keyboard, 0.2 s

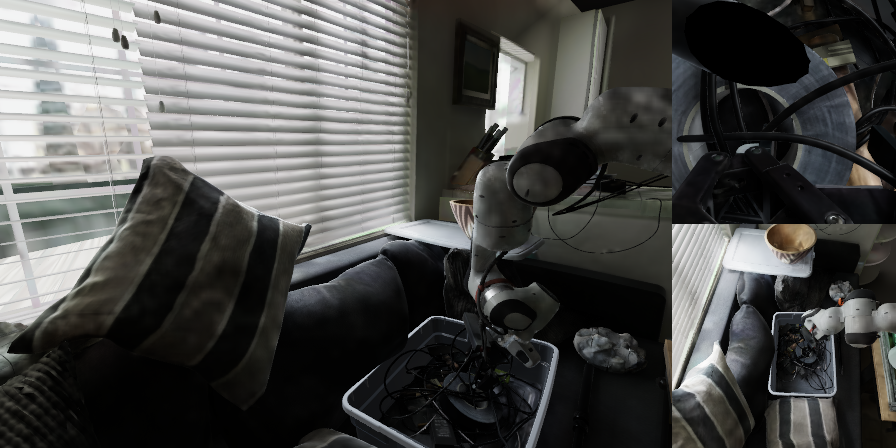R 353 643 822, -45 86 21, 15 -16 98, 71. Camera 392, -1 21 98, 100 3 0

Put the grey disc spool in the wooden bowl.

> x1
